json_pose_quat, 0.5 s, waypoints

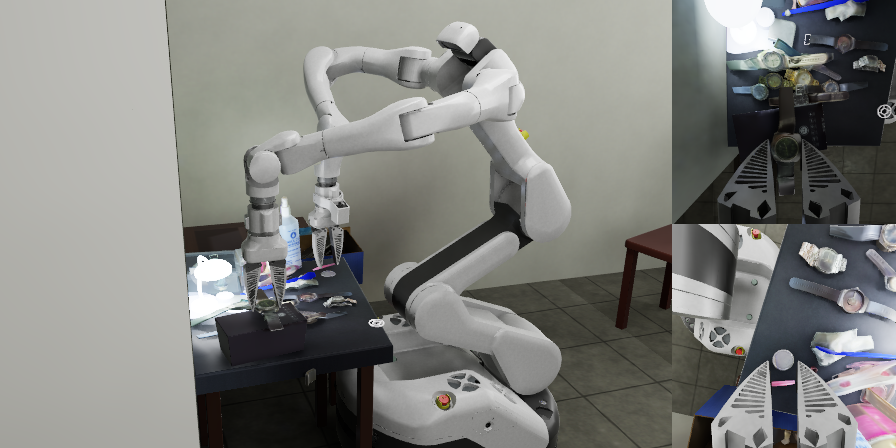R 330 -166 43, 0 0 -100, 98 18 0, 45. L 616 213 130, 1 1 -100, -100 4 -1, 53. Camera 973 1691 877, -32 -88 -34, -94 34 0
{"right": {"position": [0.330, -0.166, 0.043], "rotation": [0.000, 0.641, 0.767, -0.002], "gripper": 0.045}, "left": {"position": [0.616, 0.213, 0.130], "rotation": [0.005, -0.694, 0.720, -0.001], "gripper": 0.053}}

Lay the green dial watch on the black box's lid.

{"right": {"rotation": [0.000, 0.641, 0.768, -0.002], "gripper": 0.047}, "left": {"position": [0.646, 0.201, 0.121], "rotation": [0.002, -0.733, 0.680, 0.000], "gripper": 0.048}}
